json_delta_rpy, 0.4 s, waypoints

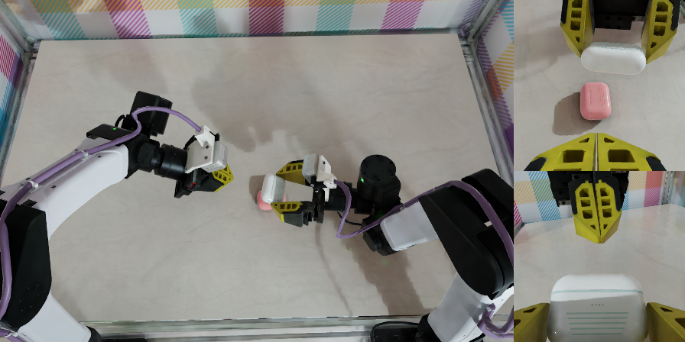R 282 -46 104, 20 97 -12, 97 -21 -8, 60. L 305 52 118, -8 -85 -53, -100 6 4, 0. Camera -6 2 812, 42 -1 -91, -3 -100 -1

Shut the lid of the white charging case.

{"right": {"position": {"x": 6.8, "y": -18.7, "z": -12.8}, "rotation": {"roll": -7.4, "pitch": 11.8, "yaw": -19.4}, "grip": 0.20}, "left": {"position": {"x": -5.9, "y": 0.7, "z": 20.5}, "rotation": {"roll": -0.9, "pitch": -1.1, "yaw": -1.4}}}
